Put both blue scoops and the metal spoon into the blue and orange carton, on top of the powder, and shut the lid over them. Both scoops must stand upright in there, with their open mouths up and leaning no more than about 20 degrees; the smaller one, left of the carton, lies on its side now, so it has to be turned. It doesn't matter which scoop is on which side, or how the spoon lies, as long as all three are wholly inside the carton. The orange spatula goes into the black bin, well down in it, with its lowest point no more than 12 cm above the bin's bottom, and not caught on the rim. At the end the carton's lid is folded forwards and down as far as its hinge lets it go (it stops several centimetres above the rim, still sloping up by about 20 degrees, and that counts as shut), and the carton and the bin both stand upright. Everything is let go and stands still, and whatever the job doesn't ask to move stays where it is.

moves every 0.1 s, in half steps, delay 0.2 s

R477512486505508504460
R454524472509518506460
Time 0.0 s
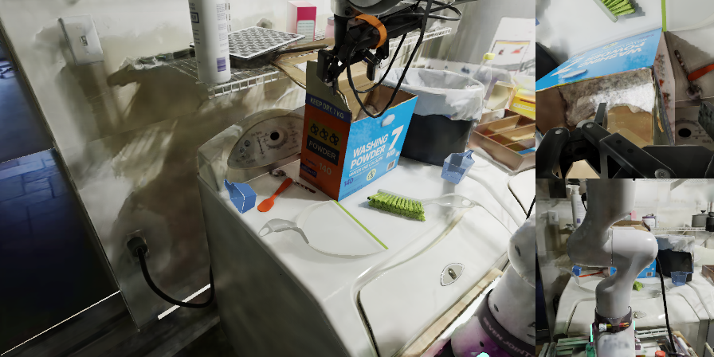C535 R549562421517594528408526471083e616496310

R433534459512526509460
R421542452515530509463
R418546455516530511472
R422546461516530511481
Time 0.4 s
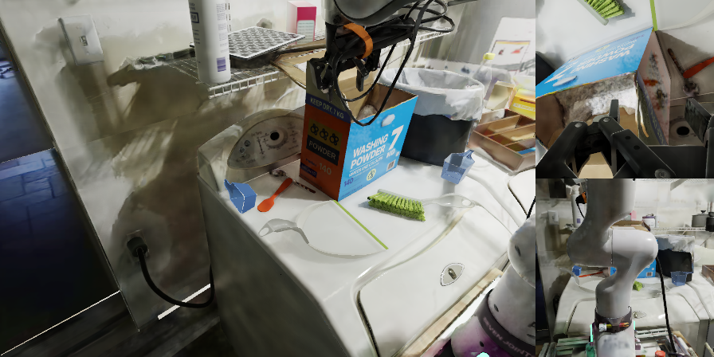C535 R540566415518593531404524483050e614496310

R427552473517532513490
R429558480519534512500
R440554490518532510500
R444564501518532510500
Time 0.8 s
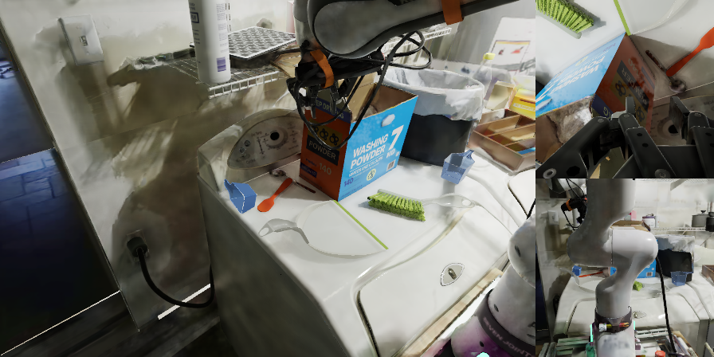C535 R530573409517592535402519497035e612496310

R446570512518534510500
R453568515517530508500
R455576523515530509500
R457582529516530511500
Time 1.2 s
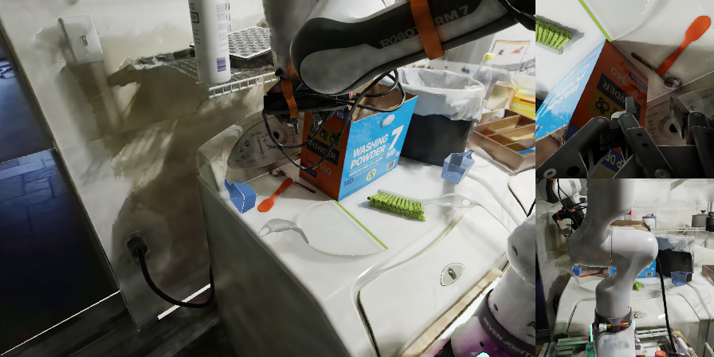C535 R523582407519590540402514514035e607496314

R460584534516530511500
R459590537516530511500
R459592537515532512500
R455592537515532512500
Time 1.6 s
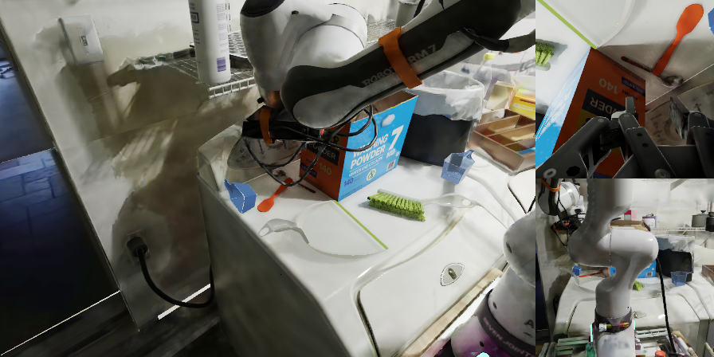C535 R518595411522586546405507532035e600496324

R453592538514530515500
R449592539514530515500
R449588539511530514500
R456566532507522512500
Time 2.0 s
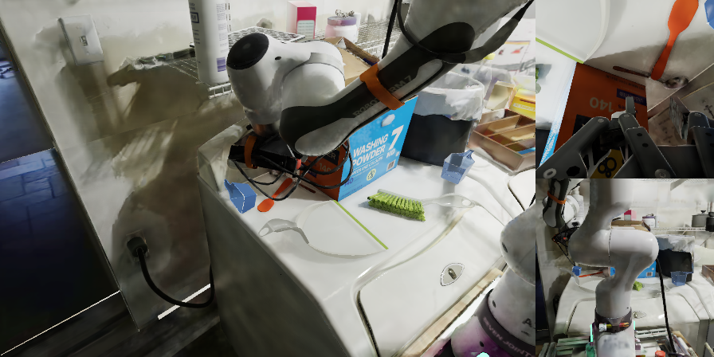C535 R515607414524584549410500544035e595497335

R467556530504516507500
R475544527502510503500
R482538528504508502500
R486532527503506501500
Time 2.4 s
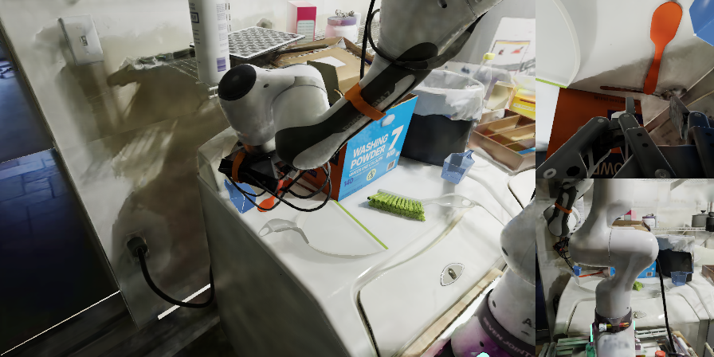C535 R511617417524584549414494551035e591500346

R490528525503506501500
R489524521
R488520519
R487518517
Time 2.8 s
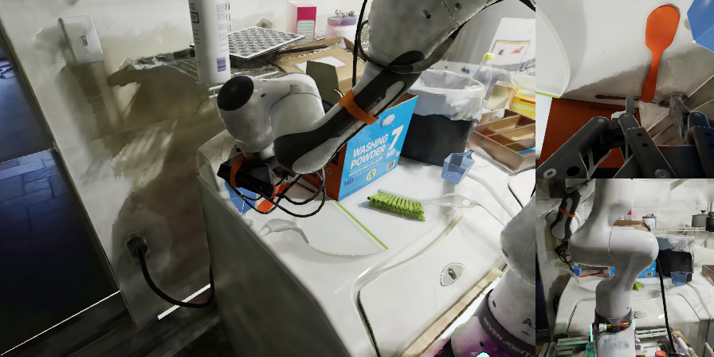C535 R510622420524584549415494553035e589502352

R487518517
R487518517
R489514516
R490508514
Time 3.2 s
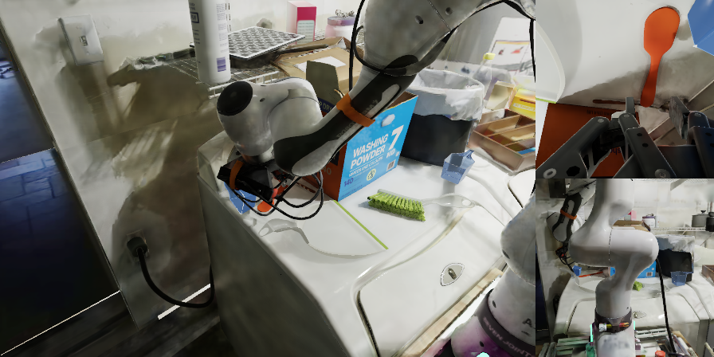C535 R510624421525584549416494553035e588503354

R490504511
R490500511
R492500510
R492500510
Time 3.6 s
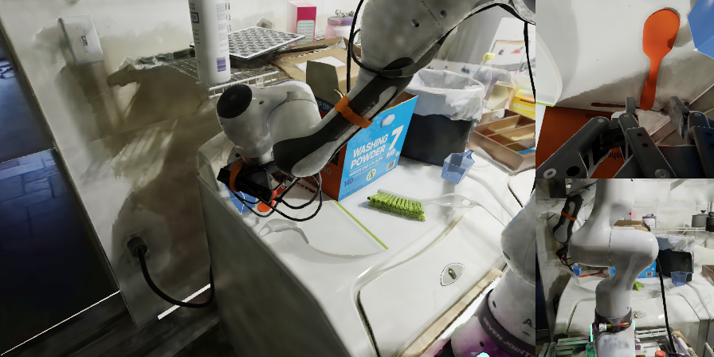C535 R510625421524584549416494553035e588504355

R494502509
R497502507
hold
hold
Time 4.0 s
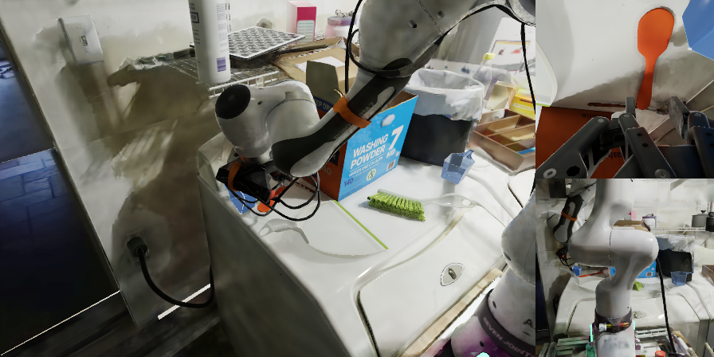C535 R509625422524583550416493554035e587504356

hold
hold
hold
hold
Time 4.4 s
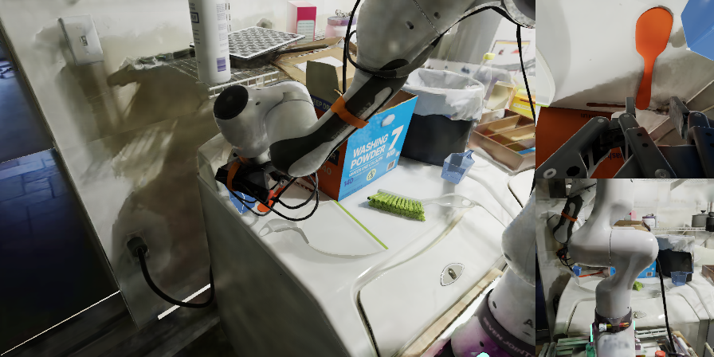C535 R509626423525583550416493554035e586505357

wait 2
R497520502499498498500
R493542507496496498500
R493560511
R495570515
R495564515
R494552513
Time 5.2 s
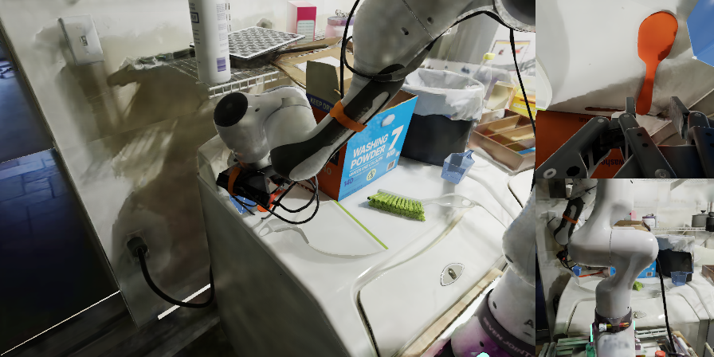C535 R509631424526583550415495553035e585507360

R491538508
R490526506497498507500
R488520503499498506500
R487516501499498506500
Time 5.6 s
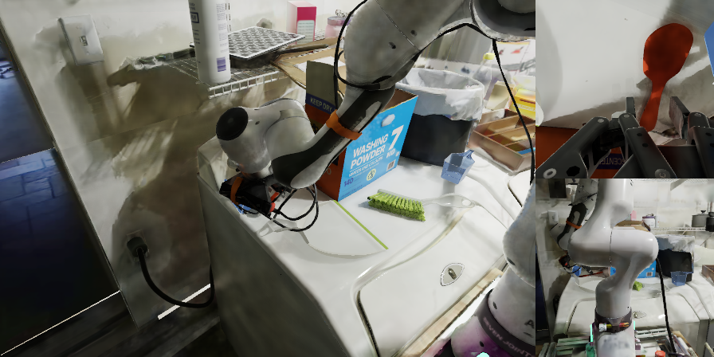C535 R510637426527583549415496553035e583510364

R488514500497498507500
R487512498496498505500
R488510500496498505500
R488508500497498507500
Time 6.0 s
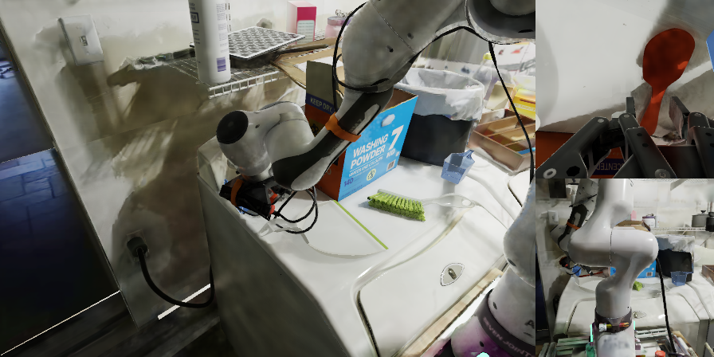C535 R510639426527583549415496553035e583511365

R490508499499498506465
R490508499499498506465
R492506498498498504467
R494506499498498504477
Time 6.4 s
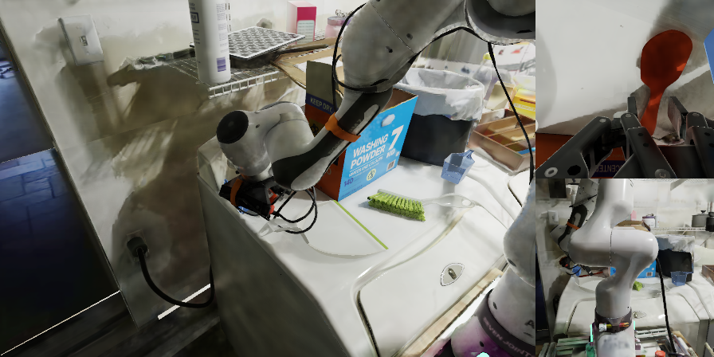C535 R509639426526583549415495553019e583511365

R497504499498498501485
R499504498498500501486
R499504498498500501486
R499504498498500501486
